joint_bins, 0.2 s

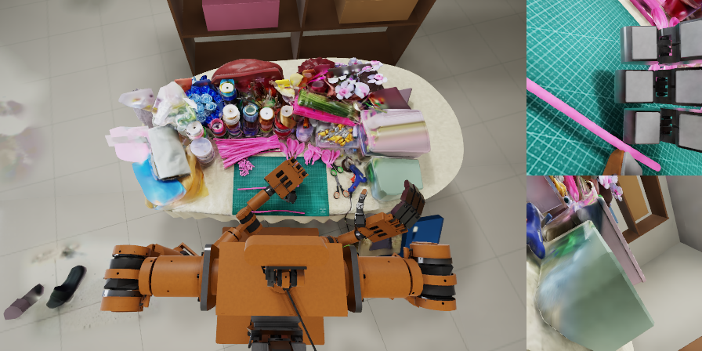R joints 100 -82 -139 -56 -114 128 151, 328 -437 143, 93 -1 -36, 1 100 1, 114, tips -129 -30 147, -226 -162 111, -203 -194 109, -177 -221 95. L joints -86 -102 -54 72 -136 -20 -15, 413 -91 9, 7 11 -99, 100 -5 6, 10, tips -136 68 120, -112 84 113, -83 104 113, -60 128 102. Camera -3 45 1271, 34 0 -94, 0 -100 0

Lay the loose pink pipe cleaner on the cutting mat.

128 128 128 128 128 128 128 255 128 128 128 128 128 128 128 128 128 128 128 128 128 128 128 128 128 128 128 18 128 128 128 128 128 128 128 128 128 128 128 128
